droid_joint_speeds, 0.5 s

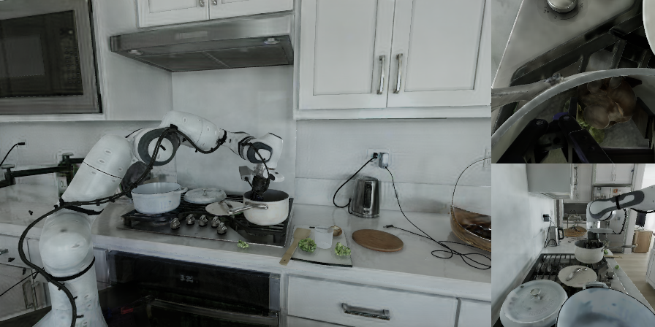R joints 1 32 1 -76 11 97 24, 660 71 88, -21 21 -95, 45 89 10, 54. Camera 52 -815 476, 54 83 -16, 84 -55 -1

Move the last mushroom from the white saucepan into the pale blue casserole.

[0.00, -0.01, 0.00, -0.01, 0.01, 0.01, -0.01, 0.38]
